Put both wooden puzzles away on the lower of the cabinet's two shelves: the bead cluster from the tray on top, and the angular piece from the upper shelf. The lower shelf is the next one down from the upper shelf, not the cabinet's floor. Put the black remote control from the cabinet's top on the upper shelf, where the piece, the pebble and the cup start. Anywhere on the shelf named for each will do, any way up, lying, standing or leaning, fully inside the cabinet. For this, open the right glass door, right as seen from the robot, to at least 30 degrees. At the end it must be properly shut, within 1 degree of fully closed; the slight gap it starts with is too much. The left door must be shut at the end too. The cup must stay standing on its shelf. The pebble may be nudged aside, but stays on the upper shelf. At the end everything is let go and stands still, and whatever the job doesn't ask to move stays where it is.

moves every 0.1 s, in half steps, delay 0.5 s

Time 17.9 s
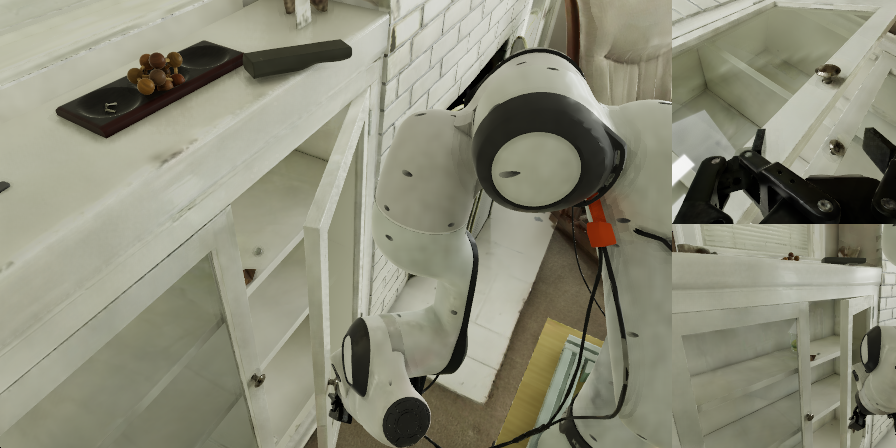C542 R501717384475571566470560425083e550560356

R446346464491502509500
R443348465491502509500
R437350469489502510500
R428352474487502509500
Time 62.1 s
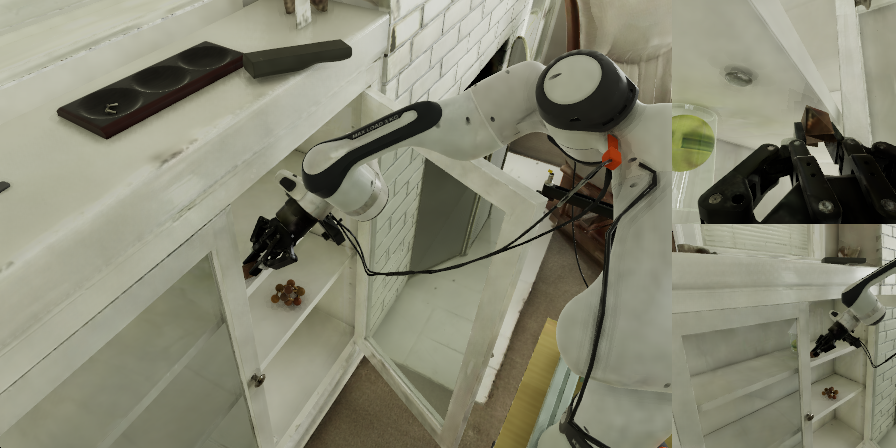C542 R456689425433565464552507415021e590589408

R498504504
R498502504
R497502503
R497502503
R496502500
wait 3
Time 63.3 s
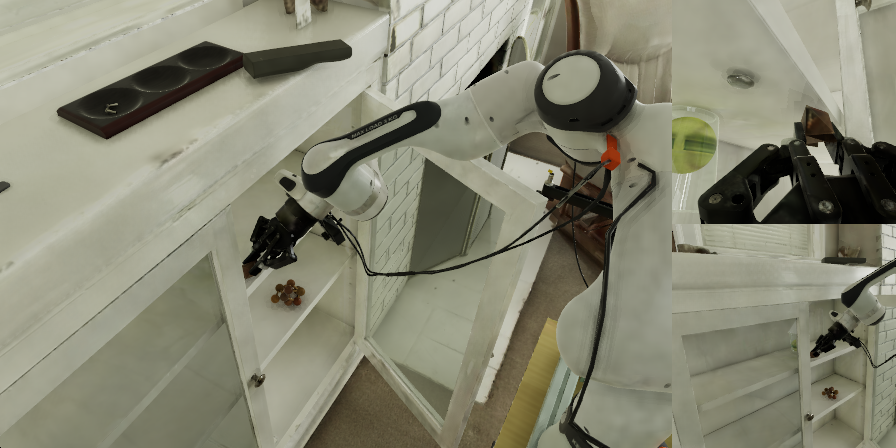C542 R456689426433565464552507415020e590589408

R573470485481520483490
R595470479481524474490
R604486479485524465490
R604502479489524457490
R596526482493524453490
R588544490496524450490
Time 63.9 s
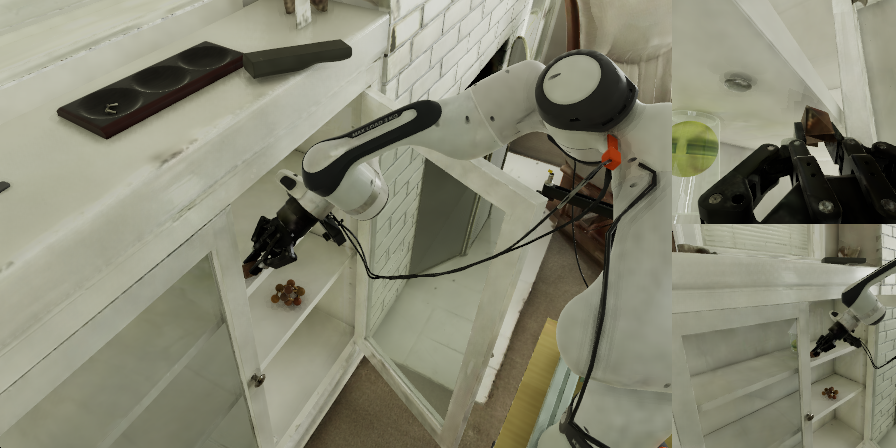C542 R457689426432564464548502412020e591588408

R575560495499526449490
R564570499502528452490
R551576499505530456490
R546582501507534459490
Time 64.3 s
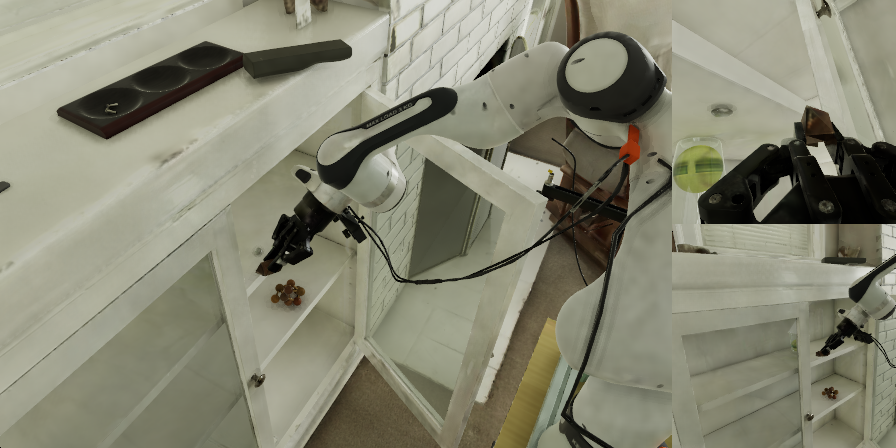C542 R468688426437570465536487408020e594579403

R537588506509538465490
R531592505510540469490
R524594504512540475490
R519596502513542477490
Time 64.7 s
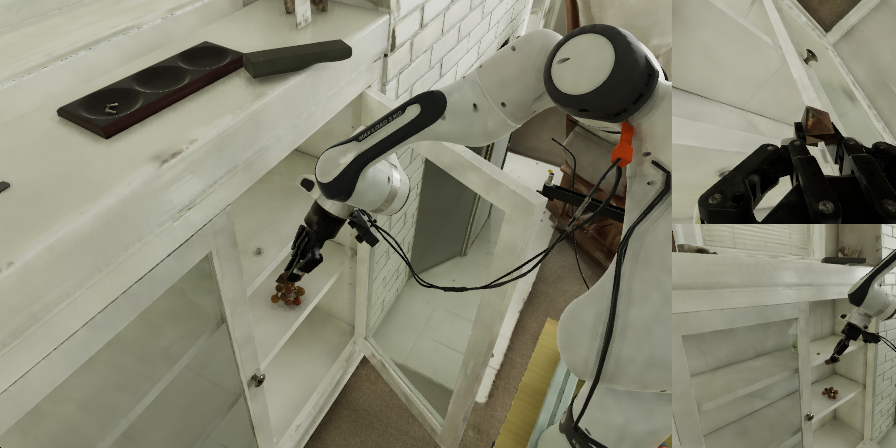C542 R477696426451582470519476405020e586572398

R513600501513544482490
R507606499514544484490
R503610499514546489490
R497612501513546491490
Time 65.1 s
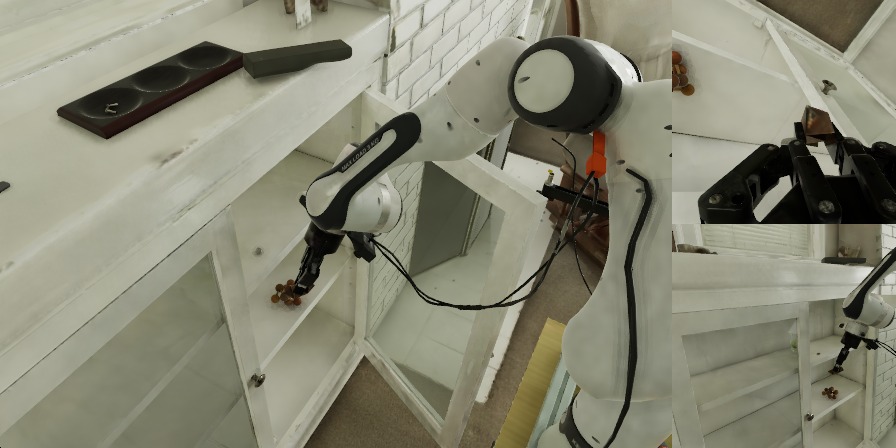C542 R480709428461590480496477403020e575572394

R491612505514548493490
R484612510513548495490
R481612513516548499490
R477612516518546499490
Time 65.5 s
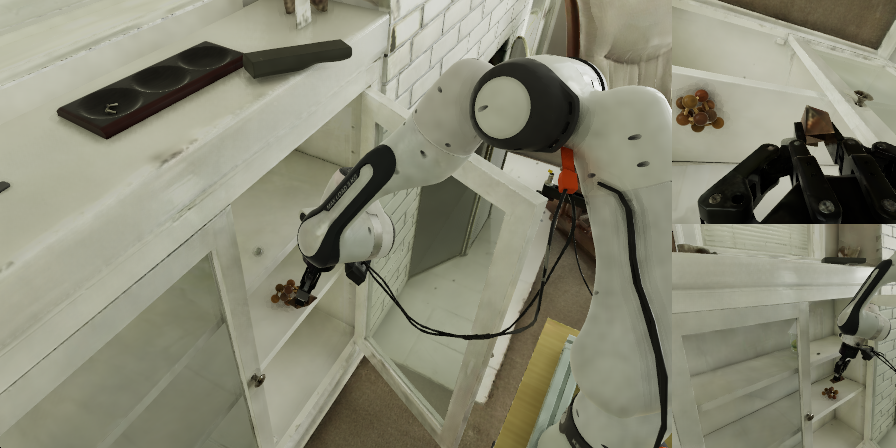C542 R481721429467594494472484405020e563576391

R476612520519546502490
R472612523520544505490
R466606531523540508490
R461602537526536510490
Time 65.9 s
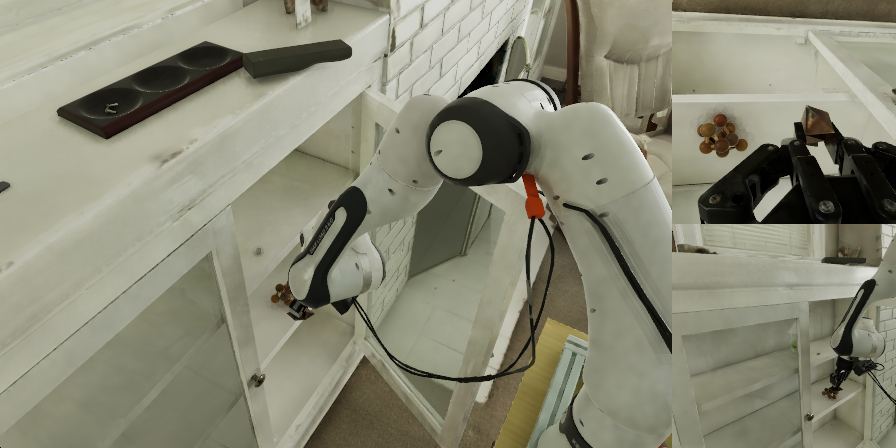C542 R479733430471596507450491414020e550585387

R457592546526528514490
R453584551527522517490
R473568540521514512490
R479564541519510511490
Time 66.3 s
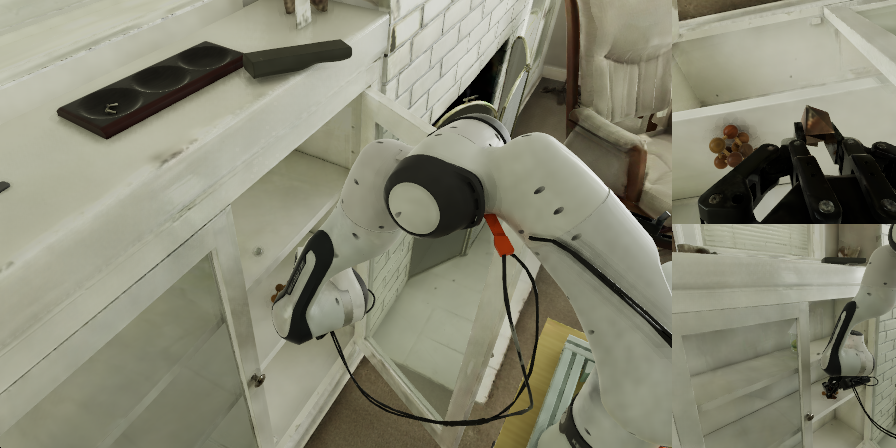C542 R473745433473594521432497427020e537597381

R484556541517506510490
R484552539517504510490
R498548530512504508490
R505552522511502505490
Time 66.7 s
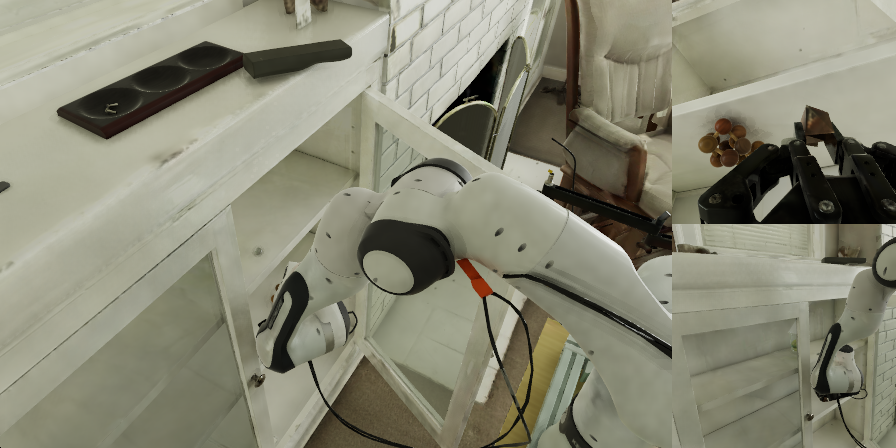C542 R463752438470589536423500436021e528612374

R510554518507502503490
R512554517507502503490
R516554514506502501490
R517554512506502501490
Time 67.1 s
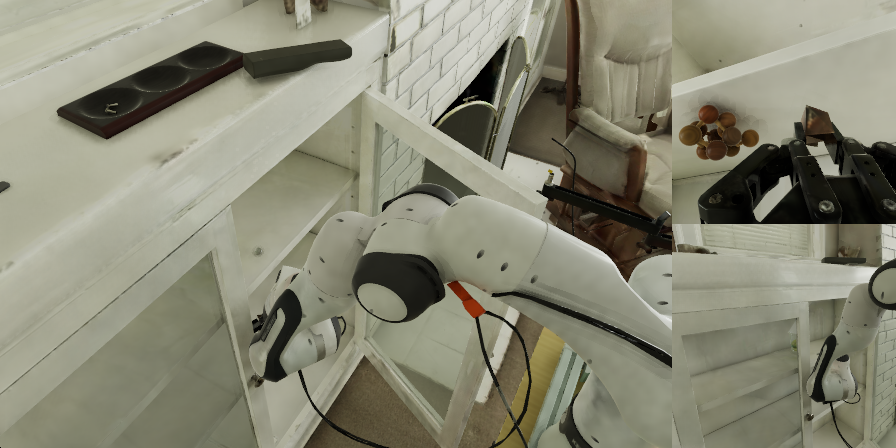C542 R456755443466584542422500438021e526622372

R519552511506502501490
R519552511
R522552510
R527548508
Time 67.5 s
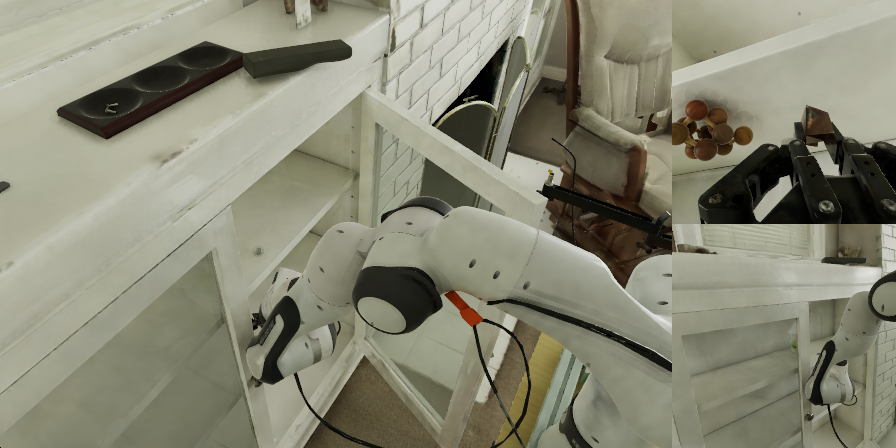C542 R453758445464582544422499438021e526628372

R531546505
R534544502
R537542501
R537540501
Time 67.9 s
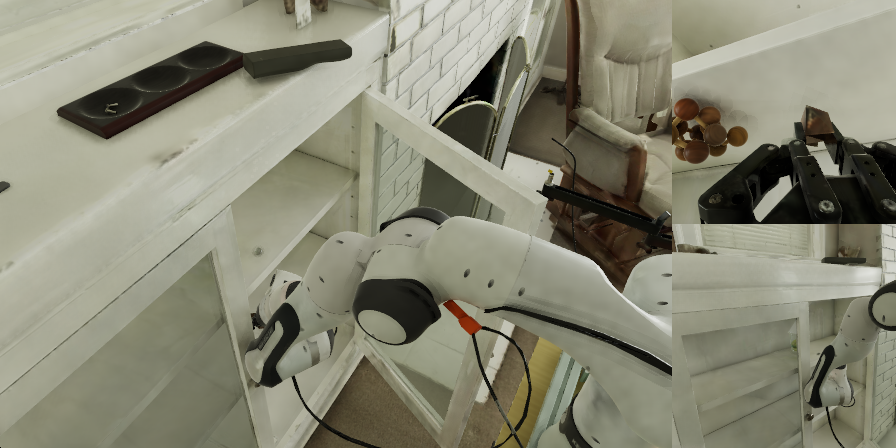C542 R450759446462580546422499437021e526632371

R539540500
R535536500
R523524502
R512510503
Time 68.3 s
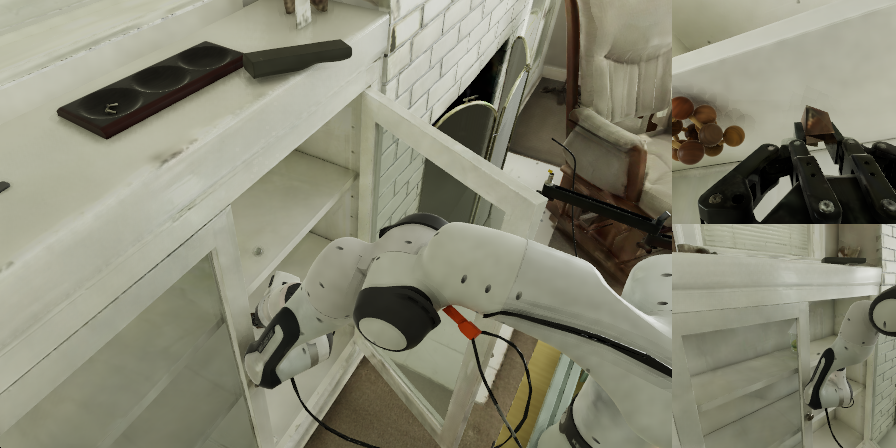C542 R449760447461580547422499437021e527634371

R500498504
R496492505
R497492503
R499496502
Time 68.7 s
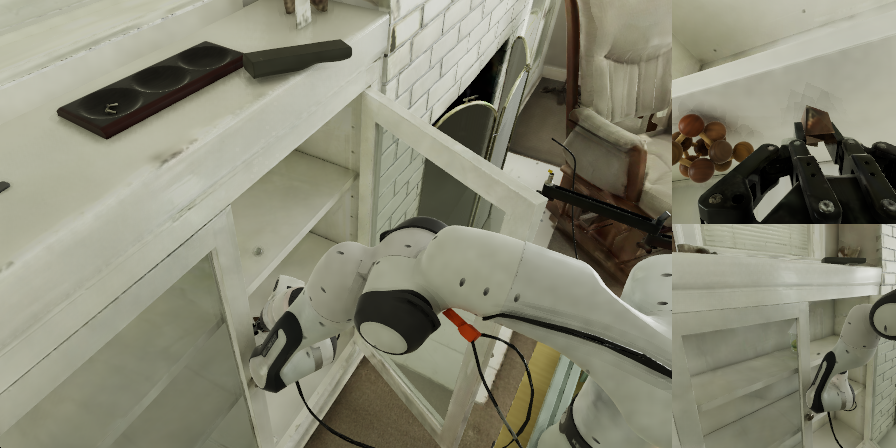C542 R453765447464581547422501438020e527636371

hold
hold
hold
R500500496
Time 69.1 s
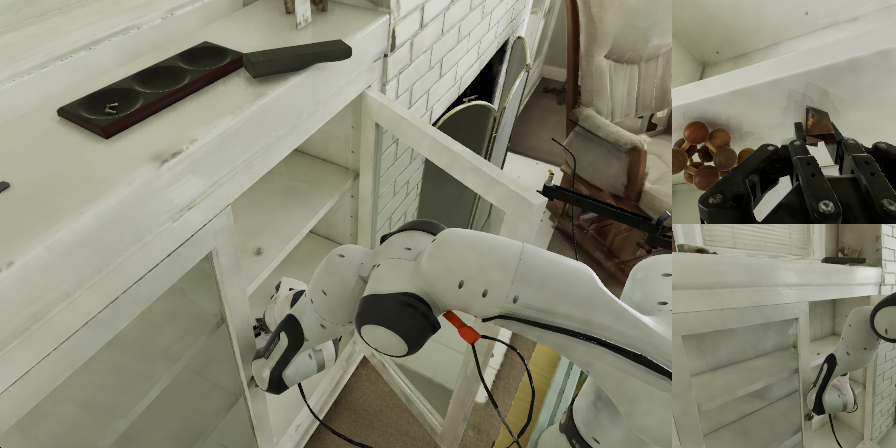C542 R454766447464580547421501438020e527638371

R500500496
hold
hold
hold
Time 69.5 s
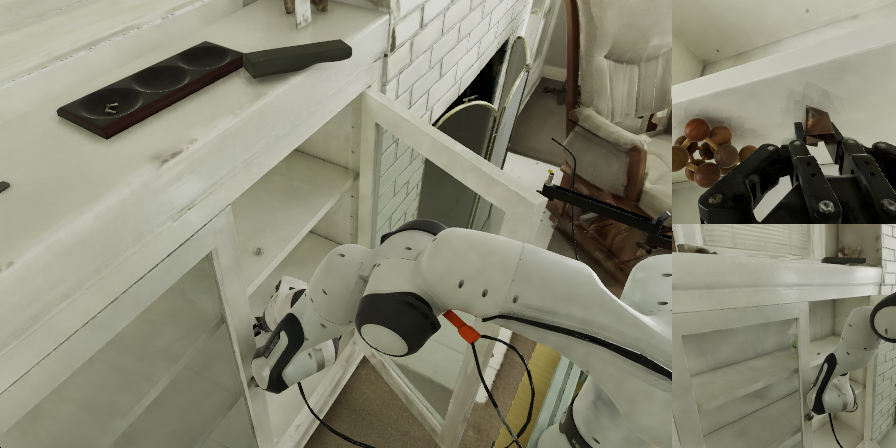C542 R454765448464580547421501439020e527638371

hold
R503498499500498500540
R503498499500498500540
R503500499500498500540
R503500499501498498540
R501500498501496498540
